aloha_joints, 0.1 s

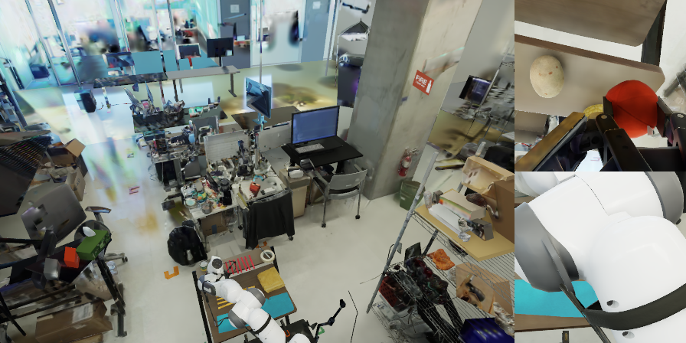R joints 36 55 -21 -77 31 156 -17, 796 288 213, 44 15 -89, -33 95 0, 41. Camera -528 370 2040, 77 -27 -57, -33 -95 0
[0.636, 0.951, -0.368, -1.351, 0.549, 2.722, -0.295, 0.46]

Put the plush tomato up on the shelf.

[0.568, 1.143, -0.369, -1.071, 0.527, 2.637, -0.237, 0.02]
